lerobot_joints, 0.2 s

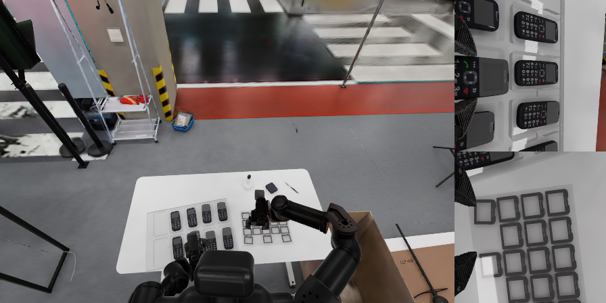R joints -86 -50 103 -104 -158 26 -70, 397 -176 109, 2 -2 -100, -10 -100 1, 59. L joints 12 31 -31 -132 57 32 69, 363 150 55, 70 13 -70, 20 -98 1, 54. Camera -55 1 1279, 65 -2 -76, -3 -100 1
{"right_j1.pos": -86.1, "right_j2.pos": -50.4, "right_j3.pos": 102.6, "right_j4.pos": -104.3, "right_j5.pos": -158.5, "right_j6.pos": 26.1, "right_j7.pos": -69.8, "right_grip.pos": 63, "left_j1.pos": 12.0, "left_j2.pos": 31.2, "left_j3.pos": -30.5, "left_j4.pos": -131.6, "left_j5.pos": 57.2, "left_j6.pos": 31.9, "left_j7.pos": 69.1, "left_grip.pos": 57}

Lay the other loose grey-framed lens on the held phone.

{"right_j1.pos": -86.1, "right_j2.pos": -50.4, "right_j3.pos": 102.7, "right_j4.pos": -104.2, "right_j5.pos": -158.5, "right_j6.pos": 26.1, "right_j7.pos": -69.7, "right_grip.pos": 64, "left_j1.pos": 13.4, "left_j2.pos": 31.7, "left_j3.pos": -30.1, "left_j4.pos": -129.1, "left_j5.pos": 55.1, "left_j6.pos": 29.0, "left_j7.pos": 66.5, "left_grip.pos": 31}
